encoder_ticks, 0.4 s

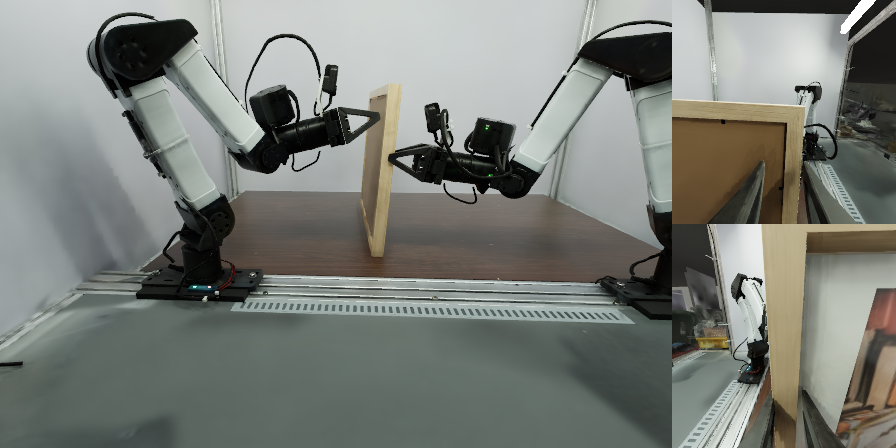R joints 61 109 43 76 -32 6, 154 59 208, -6 99 15, 100 6 0, 26. L joints -42 69 19 71 44 -16, 158 105 283, 5 -97 25, -100 -4 4, 39. Camera -560 130 303, 95 6 -31, 6 -100 0
2739,3291,2542,2913,1683,2115,26,1572,2835,2262,2852,2544,1862,39

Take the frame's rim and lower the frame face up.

2739,3291,2542,2913,1683,2115,12,1722,2563,2319,2380,2632,1961,40
